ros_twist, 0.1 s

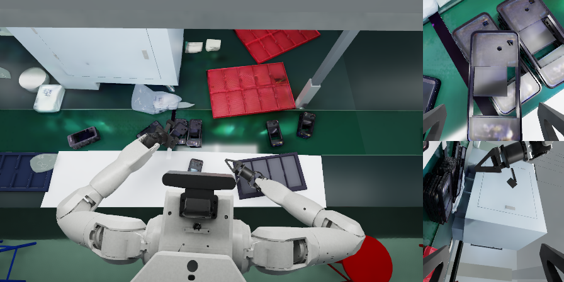R 400 -105 157, 50 87 6, -25 7 97, 89. L 536 213 119, 50 -28 -82, -52 -85 -3, 89. Camera 21 -26 1413, 36 1 -93, 6 -100 2

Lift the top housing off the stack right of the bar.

right_twist: {linear: {x: 0.000, y: 0.000, z: 0.000}, angular: {x: 0.00, y: 0.00, z: 0.00}}
right_gripper: {position: 0.090}
left_twist: {linear: {x: 0.000, y: 0.002, z: -0.044}, angular: {x: -0.01, y: -0.04, z: -0.01}}
left_gripper: {position: 0.090}
